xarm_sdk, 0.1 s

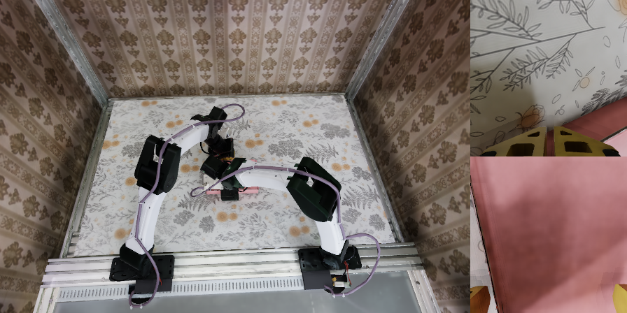R 283 14 34, 38 1 -92, 92 0 38, 76. L 400 9 27, -3 -46 -89, -6 -89 46, 0. Camera -146 25 935, 52 -3 -86, -5 -100 1
right.set_servo_cartesian([282.5, 14.0, 33.9, 157.4, -0.4, 90.1])
right.set_gripper_position(691)
left.set_servo_cartesian([400.0, 8.5, 26.8, 152.6, 0.2, -3.9])
left.set_gripper_position(0)

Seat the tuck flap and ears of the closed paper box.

right.set_servo_cartesian([274.5, 9.1, 33.6, 156.0, 0.6, 89.6])
right.set_gripper_position(695)
left.set_servo_cartesian([398.8, 8.7, 26.0, 153.0, 1.2, -4.4])
